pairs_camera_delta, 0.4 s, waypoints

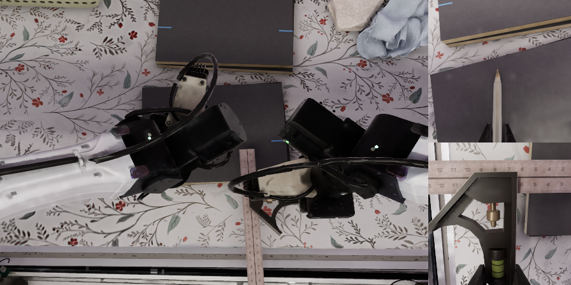R 136 77 805, -21 31 93, -5 -95 30, 26. L -39 -29 850, 9 -32 94, 97 22 -2, 7. Camera 875, -1 -30 -95

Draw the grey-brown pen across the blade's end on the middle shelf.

R: position x=-73 y=-10 z=-9 rotation rx=+2.7 ry=-3.3 rz=+1.5 grip=-26 | L: position x=-20 y=-10 z=-23 rotation rx=-6.8 ry=+4.7 rz=+13.2 grip=-7
